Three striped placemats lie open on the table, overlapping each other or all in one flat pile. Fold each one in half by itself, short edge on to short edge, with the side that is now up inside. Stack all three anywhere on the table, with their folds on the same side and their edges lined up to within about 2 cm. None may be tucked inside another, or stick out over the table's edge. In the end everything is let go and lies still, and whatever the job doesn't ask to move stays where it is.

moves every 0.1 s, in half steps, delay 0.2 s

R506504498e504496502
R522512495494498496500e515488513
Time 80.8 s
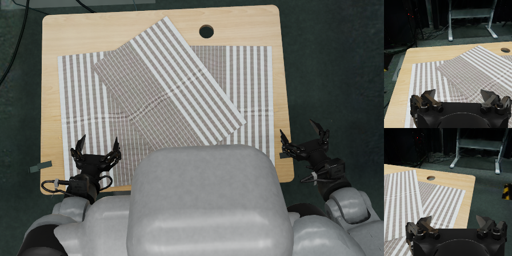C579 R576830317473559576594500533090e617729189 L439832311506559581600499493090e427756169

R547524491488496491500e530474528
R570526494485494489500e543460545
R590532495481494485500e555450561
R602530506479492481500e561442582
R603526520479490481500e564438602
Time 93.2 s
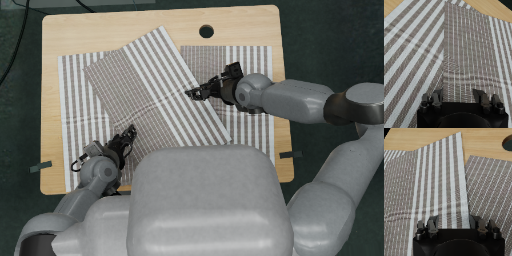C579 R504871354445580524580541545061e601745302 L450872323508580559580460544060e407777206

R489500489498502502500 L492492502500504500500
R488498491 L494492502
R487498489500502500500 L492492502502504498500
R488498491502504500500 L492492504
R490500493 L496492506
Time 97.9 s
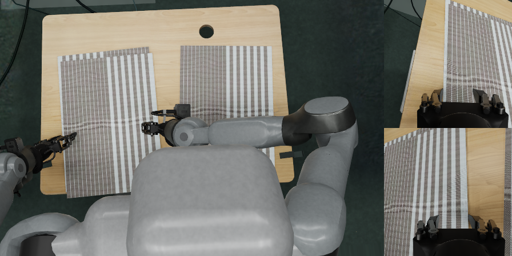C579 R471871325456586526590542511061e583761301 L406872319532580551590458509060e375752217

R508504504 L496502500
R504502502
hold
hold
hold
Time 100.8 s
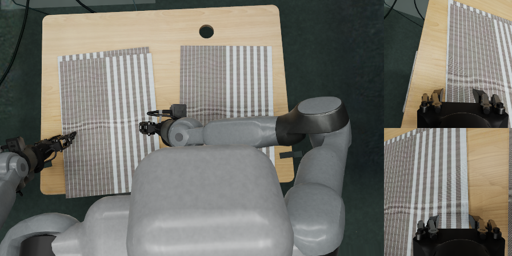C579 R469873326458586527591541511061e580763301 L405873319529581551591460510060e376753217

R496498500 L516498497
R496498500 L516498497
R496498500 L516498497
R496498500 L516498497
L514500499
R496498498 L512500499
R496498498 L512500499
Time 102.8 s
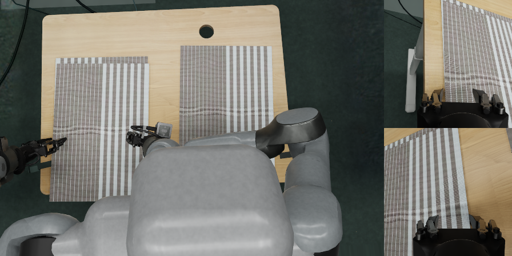C579 R461873318467587536592538493064e569771297 L397872315540580545590458494060e371749222

R500500500500500500500 L500500500500500500500
R500500500500500500500 L500500500500500500500
R502492496500500500514 L506498498
R500492494 L494498504
R500496498500498500496 L490498505
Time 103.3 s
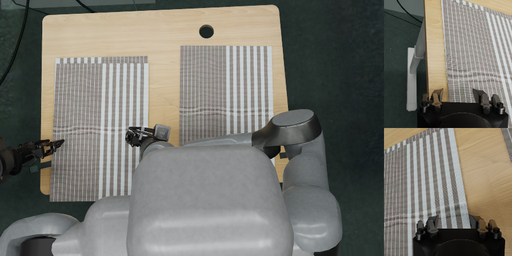C579 R461873319469587539592537490063e567772296 L396872314541580543590457493060e371748223

R506500504500500500489 L490500503
R506500504500500500491 L490500501
R506500502 L492500502
R504500502 L494500502
R504500502
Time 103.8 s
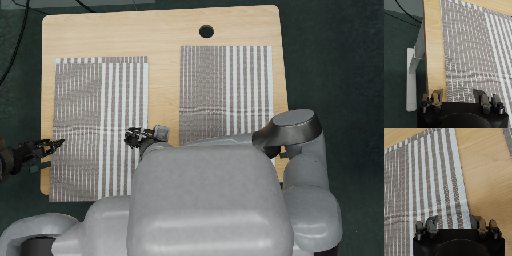C579 R461872317469587538592537490065e568772296 L396872314542580543590457492060e371748223

hold
hold
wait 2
R506500498498496504500 L504502506500500502500
R510500499496492508500 L505502510502500504500
R518502503496494508500 L511502511
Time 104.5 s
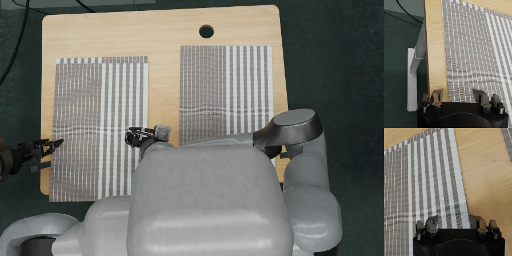C579 R461872317468587538592538491065e569771296 L395872315541580543590458492060e371748223

R508502504 L520500507
R498502502 L524498505
R488500499 L526498502
R486500499 L528498500
R492500500 L524498499
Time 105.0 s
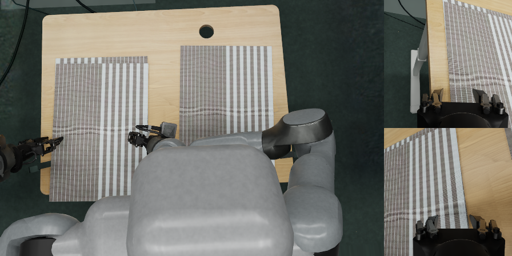C579 R462872318463586535591542494065e573770296 L395873316539581544591460492060e371749223

L518498497
L514498497
L514498497
L514498499
L514498499
L510500499
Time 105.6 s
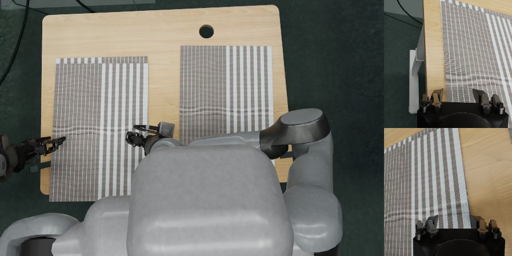C579 R461872318463586535591542494065e572770296 L397873317539581544591460492060e372749223

L506500498
L504500498
hold
hold
hold
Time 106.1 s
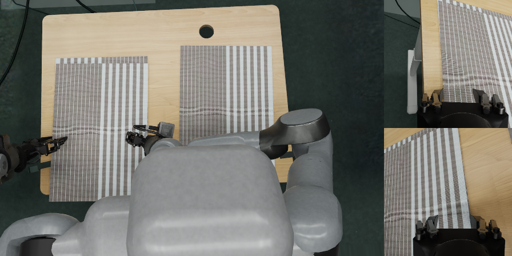C579 R461872318463586535591542493065e572770296 L398873317540580544591459492060e372749223

R506502500 L498500496
R510504501500502500500 L498500494
R514504503 L496500496
R508506500 L500500500
R502506500 L502502502
R494504500 L506502500
R490502499 L510500501
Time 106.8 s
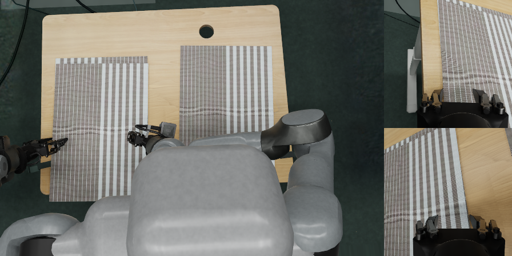C579 R462873318463586535591542492065e572771296 L399873316540580544591459492060e372749223

R494502500 L510500501
R494502498 L508500500
R494502498 L508500498
R496502498 L508500498
R496502498 L508500500
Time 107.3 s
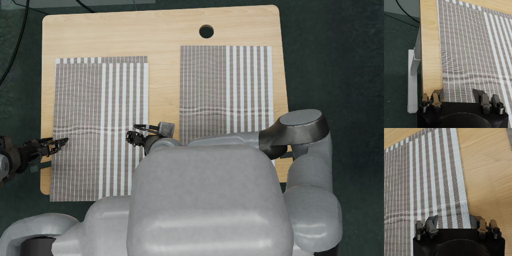C579 R461873318464586535591541492066e571771296 L399873316539581544591460492060e372749222

R496502498 L508500500
R496502498 L508500498
R496502498 L508500498
R496494498 L508496500
R496488498 L508492500
R488488491 L500492500
R481490487 L492492502
R471492478 L484494501
R464492472 L476498501
R454492465 L468500500
R446488461498496506500 L462502502
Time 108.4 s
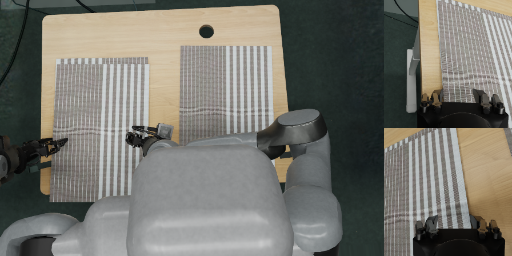C579 R461873317466587536591539491066e570771296 L399872315541580544591459491060e371748222

R448486461498494508500 L470502502
R443486455498492508507 L472502502
R439486450497490510500e479520481 L472502502
R439486450495490510500e483520479 L474502502
R439488450495490512500 L480506501
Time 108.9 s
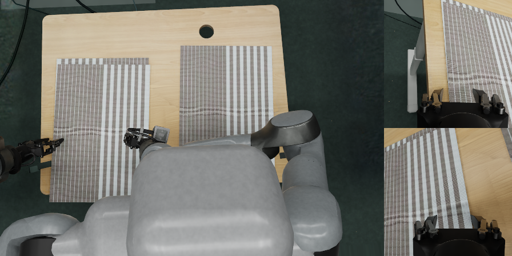C579 R461873317470588538592537489069e567772295 L396871315541580544590458491060e371748223

R500500500500500500500 L500500500500500500500
L500500500
R502492496
R500490494
R498492496
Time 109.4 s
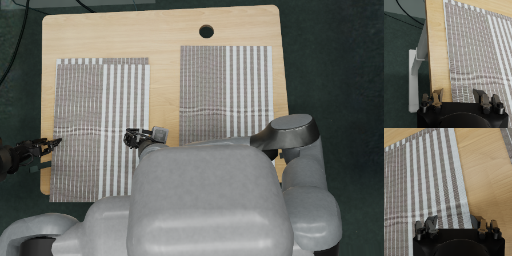C579 R461873317471588538593536488067e567774294 L394872315541580544591458491060e370747223

R496496498
R496496500
R496496500
R512482501500500500505 L510472507
R528470504 L519446513498500500500
